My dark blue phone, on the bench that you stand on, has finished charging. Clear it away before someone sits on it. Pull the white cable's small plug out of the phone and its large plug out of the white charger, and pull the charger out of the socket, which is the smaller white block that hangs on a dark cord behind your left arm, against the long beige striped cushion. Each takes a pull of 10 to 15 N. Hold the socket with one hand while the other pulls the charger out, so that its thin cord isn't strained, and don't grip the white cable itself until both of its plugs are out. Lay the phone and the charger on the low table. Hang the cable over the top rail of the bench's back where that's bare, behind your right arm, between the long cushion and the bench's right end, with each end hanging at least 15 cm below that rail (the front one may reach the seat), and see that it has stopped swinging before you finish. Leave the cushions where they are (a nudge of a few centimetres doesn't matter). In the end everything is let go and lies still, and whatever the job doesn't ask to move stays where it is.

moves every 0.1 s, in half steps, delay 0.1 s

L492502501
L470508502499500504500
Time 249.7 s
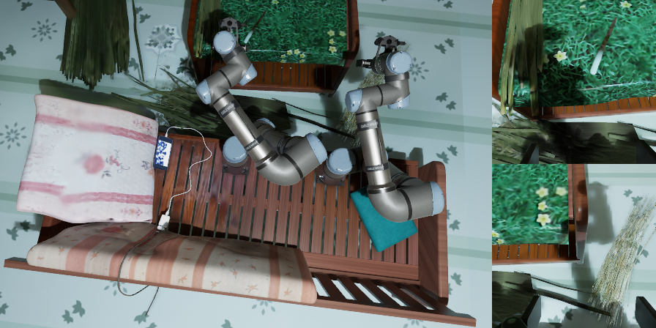C576 R638833440503588547599502490088 L491833460504587548599502488087

L434520505497498510500
L390532505496498517500
L340546499493498523500
L298560487490496530500
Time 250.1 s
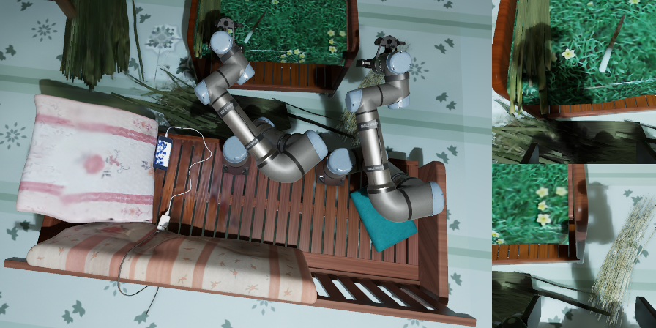C576 R638833440503588547599502490088 L483835461500588547599506489087

L259572466486496534500
L306560468488496528500
L287568444484498528500
L269576416480498529500
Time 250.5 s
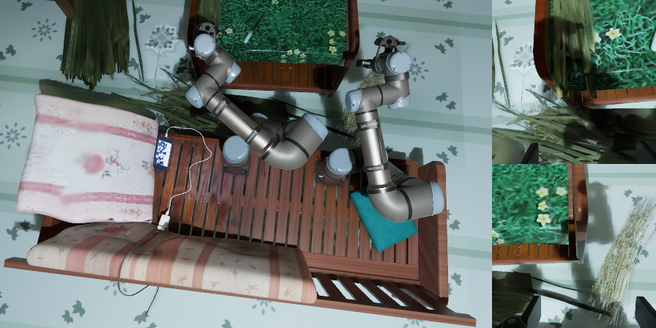C576 R638833440503588547599502490088 L457843458488589543598518489087

L314562426483498524500
L292572395477498525500
L282580362473498526500
L325564382476498519500
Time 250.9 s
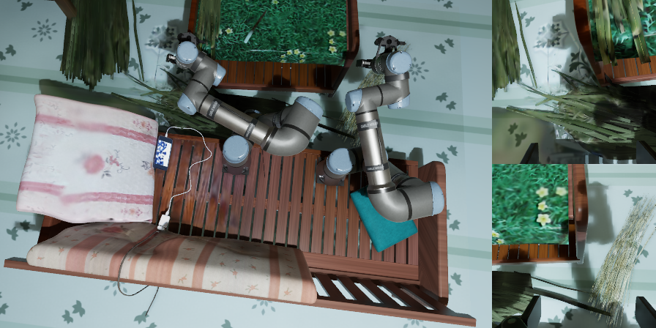C576 R638833440503588547599502490088 L432851448478591535595528488087

L312574348472498520500
L314580317468498518500
L354566348474498514500
L354574318470498514500
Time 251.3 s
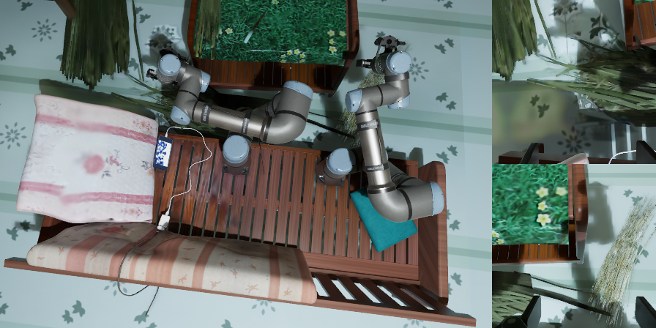C576 R638833440503588547599502490088 L410860429470592524593534485087

L366576298467498510500
L397562336475498507500
L405564317473498506500
L418564311472500504500
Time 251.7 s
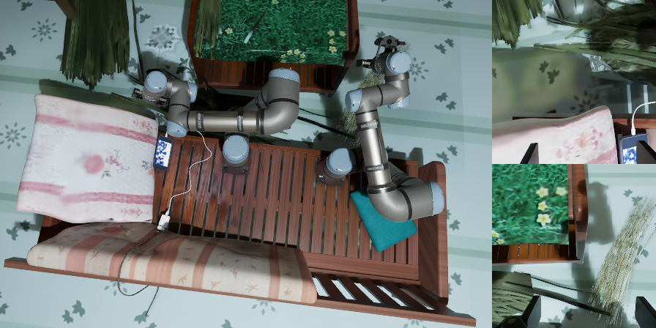C576 R638833440503588547599502490088 L395868408466593513591536482087

L429566304472500502500
L442562310474500500500
L458554334478500499500
L473540374482500498500
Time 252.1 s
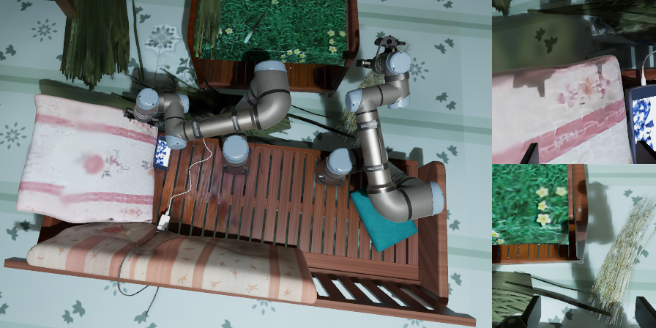C576 R638833440503588547599502490088 L386875386465594503591535478087

L485526417488500500500
L492516453494500499500
L497508474
L498504488
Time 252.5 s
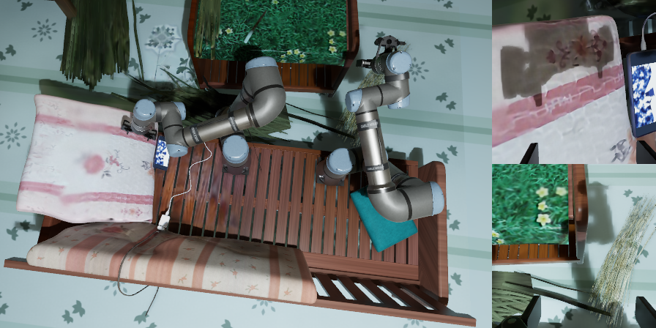C576 R638833440503588547599502490088 L385878376465594498591534476087

L499502494
hold
hold
hold
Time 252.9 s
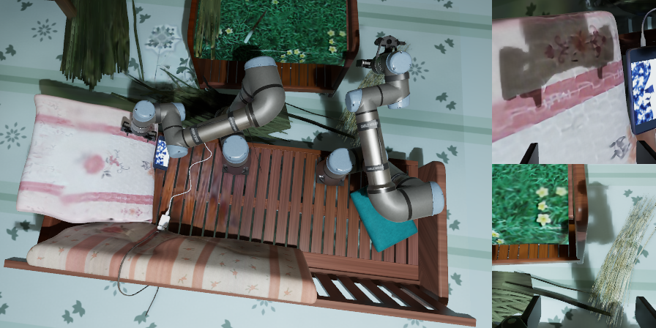C576 R638833440503588547599502490088 L384879376465594498591533476087

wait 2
L498504488498500500500
L496514454494500499500
L493530402486500498500
L495548341479500495500
L507566283470500490500
L527580236466500484500
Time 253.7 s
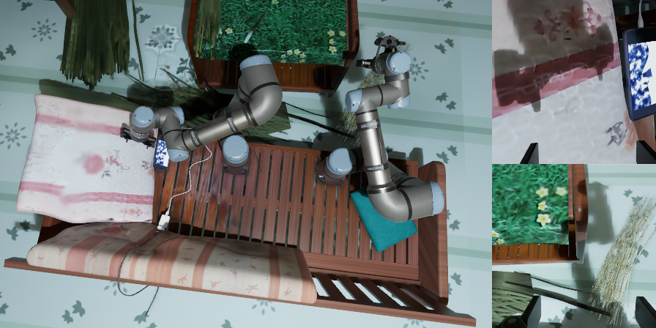C576 R638833440503588547599502490088 L384883363467594493592530474087

L530564284472500488500
L553570267472500484500
L578574257473500479500
L569560307479500483500
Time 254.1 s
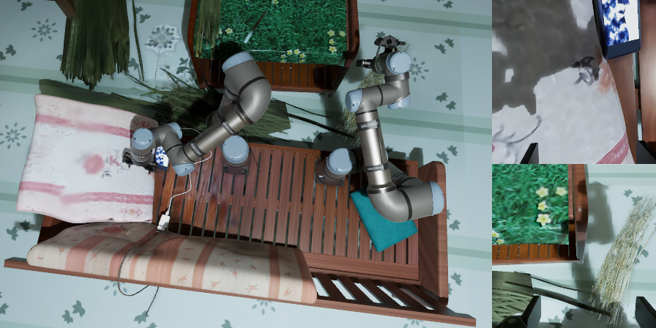C576 R638833440503588547599502490088 L388891334472594481593521471087

L592564298479500479500
L611564303481500476500
L623564308480500474500
L622558330482500474500
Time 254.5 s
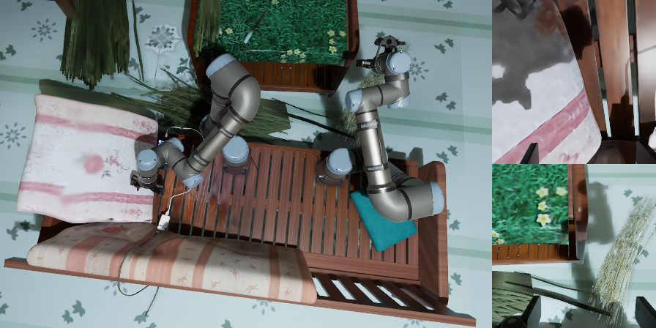C576 R638833440503588547599502490088 L399899309481594473595510469087

L603546369487500480500
L571530416492500485500
L544518450495500491500
L523508475
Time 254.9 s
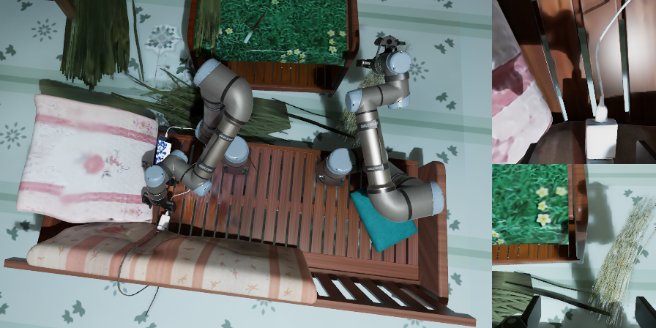C576 R638833440503588547599502490088 L410905295489594468595501469087

L512504486
L505500493
L504500497
hold
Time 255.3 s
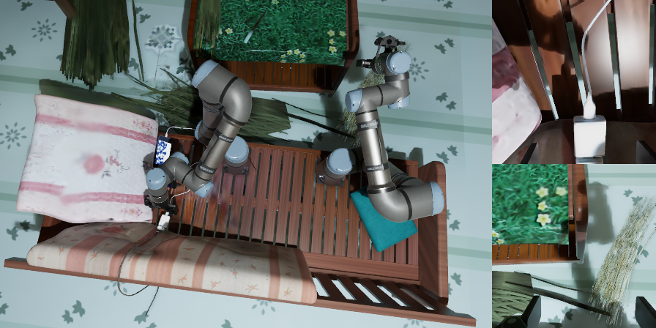C576 R638833440503588547599502490088 L412905293490594467595500469087

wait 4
R492502503
R474504516503496504500
R442510532505490507500
R400516550508482513500
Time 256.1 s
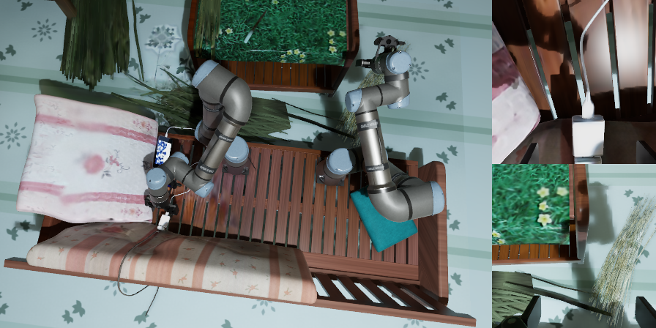C576 R637834440502588548600502491088 L412905293490594467595499469087

R353524564509474519500
R303532569512466527500
R256538565512458533500
R299532547510466527500
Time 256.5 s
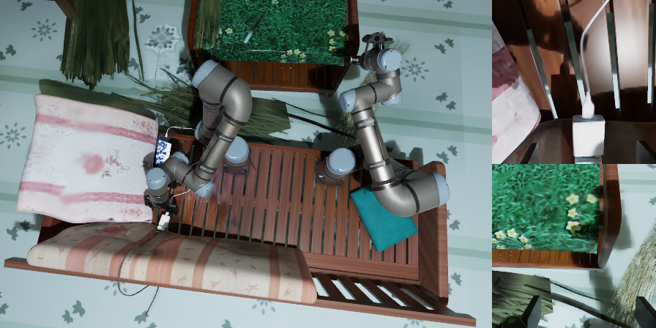C576 R618836448489585551599511502088 L412905293490594467595499469087

R266534531508460531500
R233538508505454536500
R282532499504462528500
R240536472503454534500
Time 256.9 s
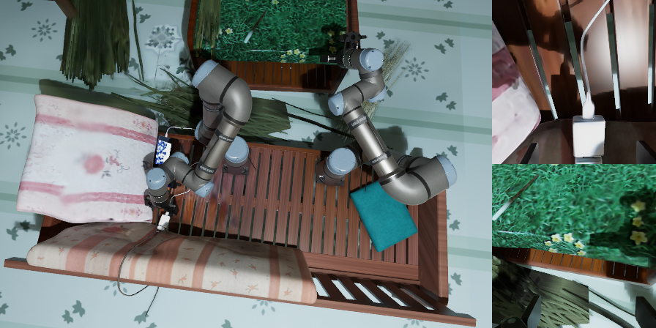C576 R589841452469581551595524520088 L412905293490594467595499469087

R211540434499446538500
R263532437498456533500
R232536397495446537500
R305526413496460527500
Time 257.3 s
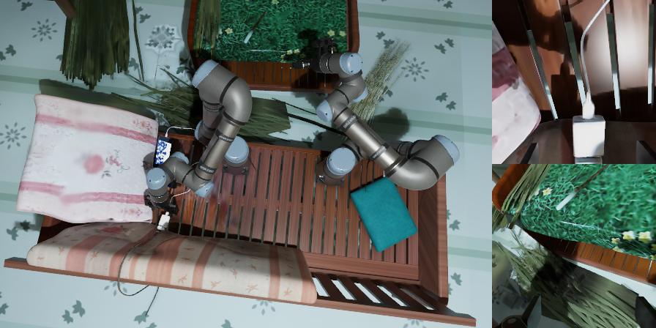C576 R559845446449575543585537537088 L412905293490594467595499469087

R274532367490450534500
R255536313487440538500
R301530337488450532500
R291532284482440535500
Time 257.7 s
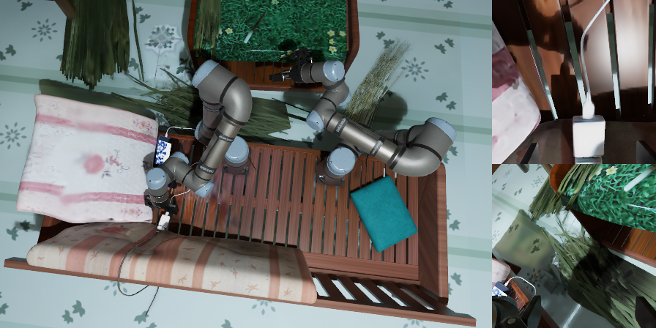C576 R531848430431567527569549553088 L412905293490594467595499469087

R354522332485456524500
R349526280481446527500
R359528230476436529500
R391522273479446523500
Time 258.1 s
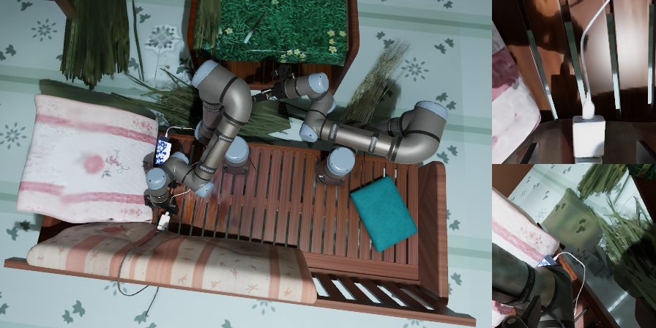C576 R511851407420560507550560562088 L412905293490594467595499469087

R405524230475438526500
R441516298480454519500
R458518260476446519500
R480518230472438518500
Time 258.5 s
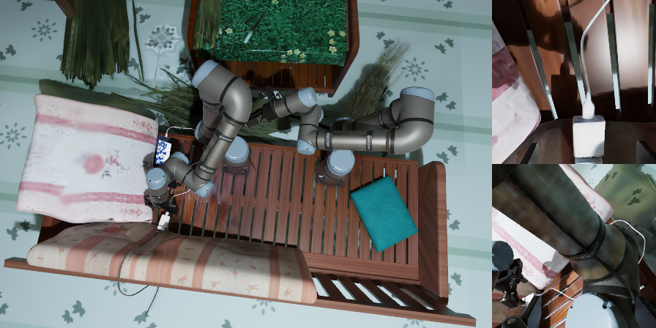C576 R500854378416551482529570565088 L412905293490594467595499469087

R491516279478448515500
R514516256474442514500
R539514253473440512500
R562514243471436510500
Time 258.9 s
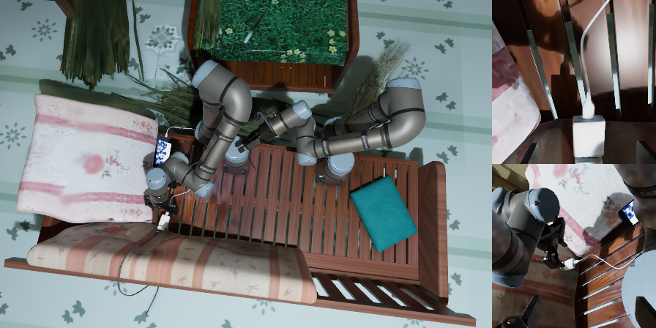C576 R499856348420542458509578562088 L412905293490594467595499469087

R558510301477448507500
R572508315479450507500
R577506336480454505500
R581506352480456505500
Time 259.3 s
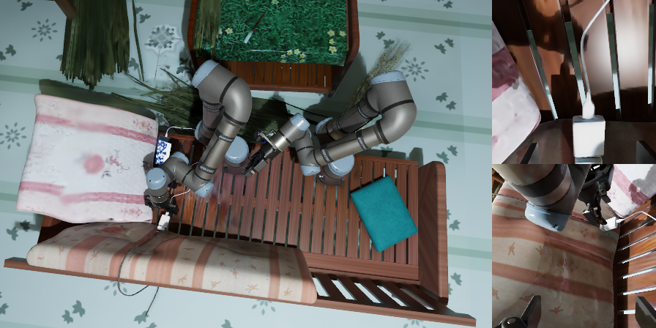C576 R507857323431535437493584554088 L412905293490594467595499469087

R576506373484462502500
R562504405488470502500
R542504440492480501500
R525502464494488501500
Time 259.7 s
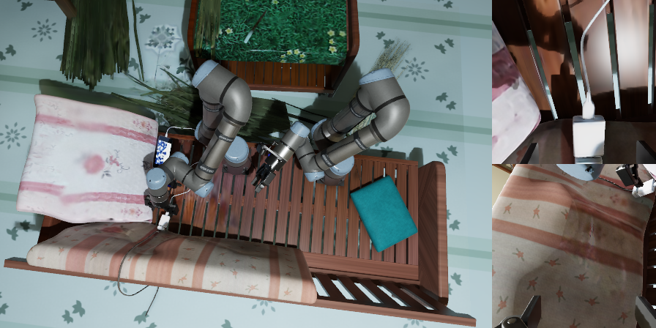C576 R515857309441529425484587547088 L412905293490594467595499469087

R514502482498494500500
R507500491
R503500496
hold
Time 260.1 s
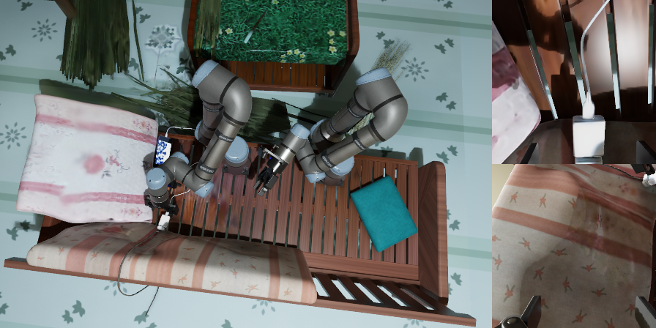C576 R517857306443529423483588545088 L412905293490594467595499469087

hold
hold
hold
R500500502500500500490 L499506494500500500493
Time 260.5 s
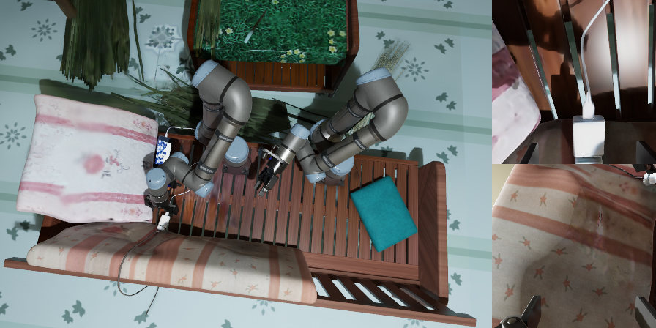C576 R517857306443529423483587545088 L412905293490594467595499469087

R500500500500500500490 L500514488500500500493
R500500500500500500479 L499522480502500500484
R500500500500500500479 L501530476502500500484
R500500500500500500484 L501528480502500500489
